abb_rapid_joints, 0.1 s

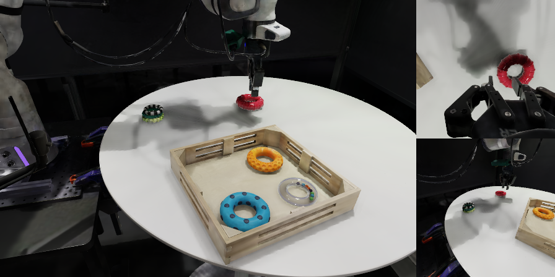R joints -5 33 10 -93 -8 125 18, 693 37 75, 2 0 -100, 17 99 1, 43. Camera 376 -760 434, 18 82 -54, 98 -20 1
MoveAbsJ [-5.5,33.2,10.0,-93.0,-7.8,125.4,18.1], vmax, fine, tool0;
g_MoveTo 42.5;

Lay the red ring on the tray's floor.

MoveAbsJ [-4.6,35.0,9.9,-90.8,-8.1,124.0,18.8], vmax, fine, tool0;
g_MoveTo 42.7;
